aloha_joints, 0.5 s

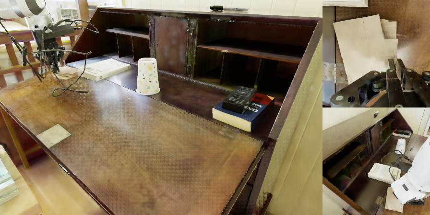R joints 5 12 24 -148 -24 163 -47, 387 249 25, 8 3 -100, -99 -14 -8, 9. Camera 66 -669 302, 65 59 -48, 68 -74 0
[0.096, 0.205, 0.415, -2.584, -0.420, 2.843, -0.816, 0.10]

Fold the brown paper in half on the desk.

[0.096, 0.205, 0.415, -2.584, -0.420, 2.843, -0.816, 0.40]
